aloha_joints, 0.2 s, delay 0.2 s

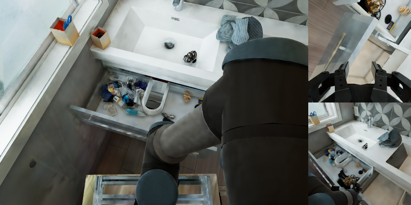R joints -262 -72 147 -167 -60 -204, 305 -305 -10, 51 3 -86, 72 53 44, 45. Camera -12 -7 814, 41 15 -90, 31 -95 -2
[-4.568, -1.255, 2.559, -2.923, -1.043, -3.552, 0.52]

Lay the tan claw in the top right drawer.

[-4.062, -1.196, 2.651, -3.284, -1.208, -3.607, 0.63]
